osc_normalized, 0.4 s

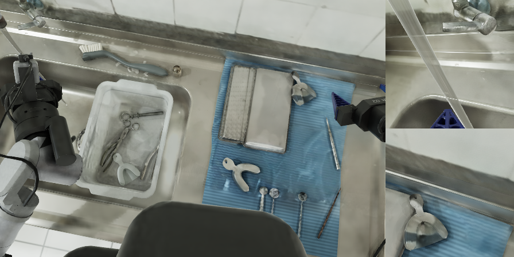R 433 -319 316, 75 22 -62, 28 -96 0, 103. L 440 416 248, 84 47 -28, 36 -86 -37, 0. Camera 135 -4 935, 28 3 -96, 11 -99 0

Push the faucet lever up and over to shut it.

[0.000, 0.000, 0.000, 0.000, 0.000, 0.000, -1.00, 0.105, -0.005, -0.042, 0.072, -0.056, 0.129, 1.00]
